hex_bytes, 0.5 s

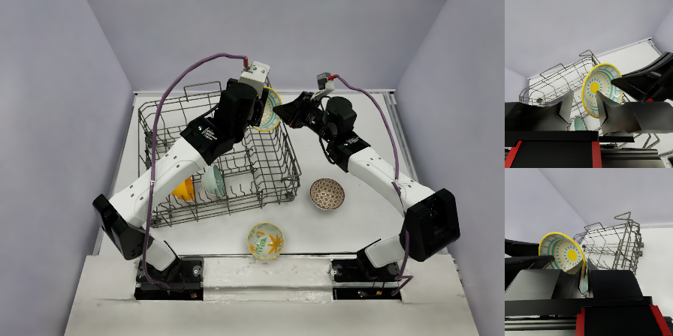R 73 639 566, -67 3 74, 60 62 51, 5. L -14 588 542, 21 30 93, 96 13 -26, 47. Camera 966, 0 87 50, 100 0 0

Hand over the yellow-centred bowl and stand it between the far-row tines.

800800800800800800FFF7F98027FC8008008006DB
